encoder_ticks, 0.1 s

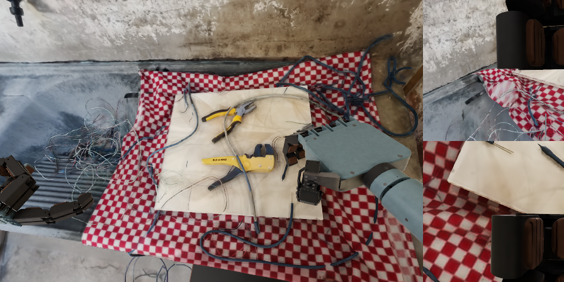R joints 8 100 -41 -87 18 51 126, 420 -102 157, -43 0 -90, -90 -2 43, 78, tips -75 -63 116, -93 -150 119, -73 -169 115, -14 -81 61, 5 -92 53. L joints -93 -51 -126 80 -104 -131 -16, 362 428 205, 93 2 -35, 2 -100 -2, 147, tips -81 47 121, -118 210 87, -92 222 82, -12 82 61, 8 92 53. Camera 292 -9 604, 39 21 -90, 16 -97 -16
2135,3189,1577,1061,2252,2625,3480,78,-75,-63,116,-93,-150,119,-73,-169,115,-14,-81,61,5,-92,53,989,1469,612,2956,867,558,1865,147,-81,47,121,-118,210,87,-92,222,82,-12,82,61,8,92,53

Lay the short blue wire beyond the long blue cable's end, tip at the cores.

2148,3220,1583,1117,2347,2606,3445,80,-75,-64,115,-93,-149,119,-73,-170,115,-14,-82,62,5,-92,53,989,1469,612,2956,867,558,1865,147,-81,47,121,-118,210,87,-92,222,82,-12,82,61,8,92,53
